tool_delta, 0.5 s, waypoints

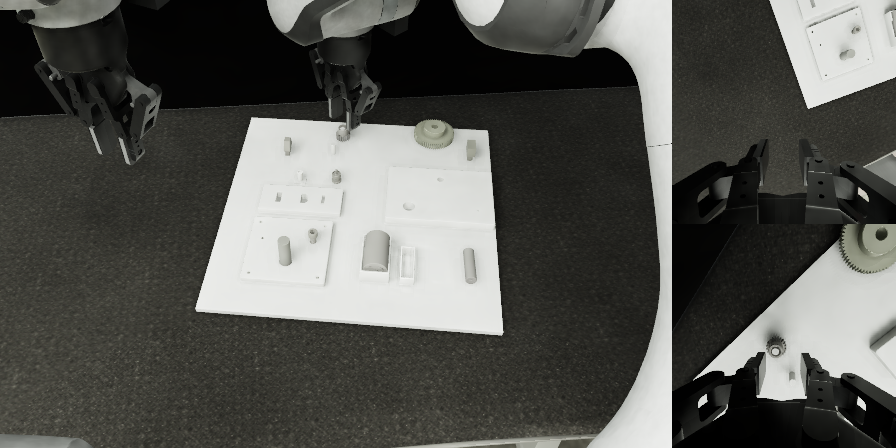R 4 642 816, 0 100 0, 64 0 -76, 32. L -229 449 528, 0 100 0, 90 0 -44, 27. Camera 706, -1 74 67, 100 1 0

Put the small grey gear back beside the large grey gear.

R504493504499500500501 L500500500500500500500
